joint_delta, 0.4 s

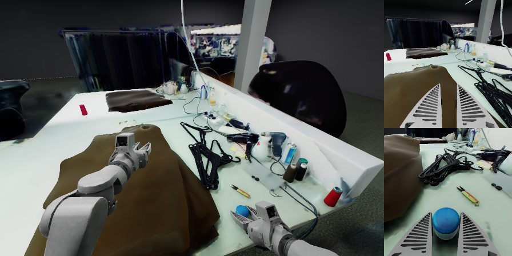R joints -114 -47 -6 -132 37 -21 -17, 268 -182 20, 78 25 -58, 31 -95 0, 63. L joints 90 0 0 -149 0 57 0, 425 229 250, 95 0 -31, 0 -100 0, 34. Base. Camera -120 23 649, 87 -1 -50, -1 -100 0

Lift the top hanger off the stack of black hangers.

R500499499501499502504514 L500500500500500500500501 B500500500
